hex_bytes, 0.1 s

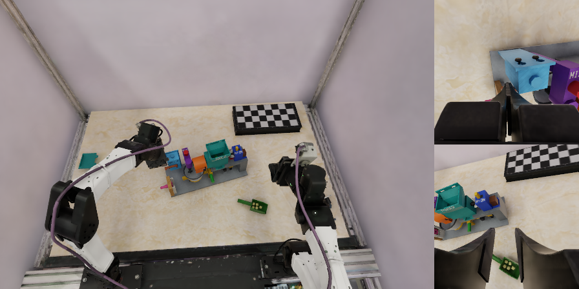R 202 755 428, -25 30 92, 94 30 16, 34. L -211 862 505, 12 86 50, 94 -26 23, 0. Camera 983, 0 83 56, 100 0 0

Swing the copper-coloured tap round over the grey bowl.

8008008008008008009F47E88067F3800800800FFF
